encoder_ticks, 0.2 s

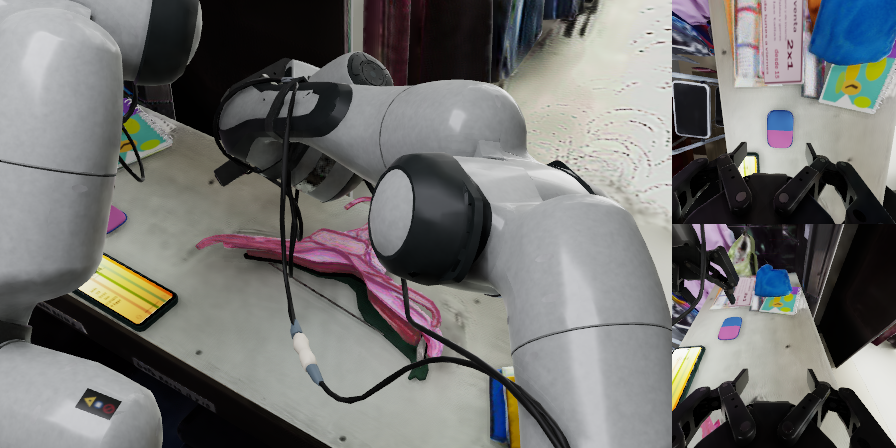R joints 27 64 24 -67 19 162 -57, 650 388 92, 22 66 -72, 95 -32 -1, 90. L joints 4 36 33 -101 -25 129 -27, 548 598 94, -1 0 -100, 97 -26 -1, 89. Camera -291 -157 898, 70 29 -65, 38 -92 0
2354,2775,2320,1290,2269,3896,1395,90,2095,2461,2424,894,1769,3518,1736,89

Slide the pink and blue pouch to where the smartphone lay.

2354,2775,2320,1290,2269,3896,1395,90,2097,2459,2423,892,1768,3520,1739,90
